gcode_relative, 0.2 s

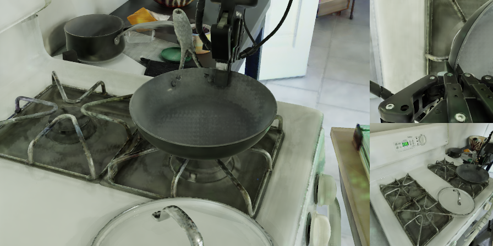R 348 -138 76, 8 39 -92, 22 89 39, 5. Camera 339 510 434, 9 -82 -57, -99 -11 0

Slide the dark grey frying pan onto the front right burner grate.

G91 G1 X-0.1 Y0.2 Z-1.8 A0.0 B0.0 C0.0 S4.0
